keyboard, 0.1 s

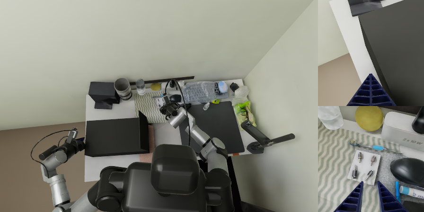R 43 1300 475, -28 75 60, 91 0 42, 27. L -490 1230 222, 19 77 61, 96 0 -29, 0. Camera 1359, 0 94 34, 100 0 0

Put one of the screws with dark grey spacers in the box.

R> a1 f5 w3 x1
